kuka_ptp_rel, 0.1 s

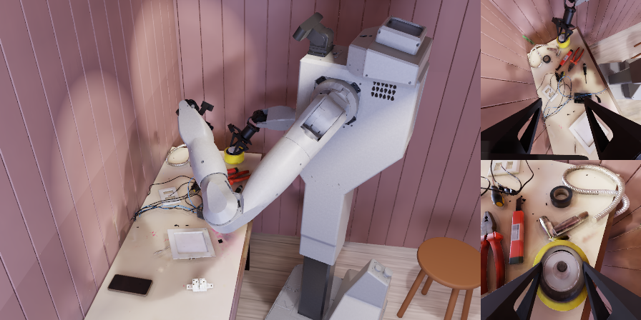R joints -4 -36 18 89 -11 -35 34, 580 -262 61, 48 44 -76, 66 -75 -1, 65. L joints 32 54 -31 -118 3 37 73, 511 147 390, 17 -56 -81, -97 2 -22, 73. Torso joints -170. Base. Camera -358 1457 1335, 38 -73 -56, -89 -46 0

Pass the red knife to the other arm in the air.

R: PTP_REL {A1 -0.22, A2 -0.41, A3 -0.07, A4 1.37, A5 -0.07, A6 -1.38, A7 0.11}
R: GRIP(61.4)
L: PTP_REL {A1 -0.92, A2 0.31, A3 -0.13, A4 -0.51, A5 -0.44, A6 -1.79, A7 -0.61}
L: GRIP(65.8)
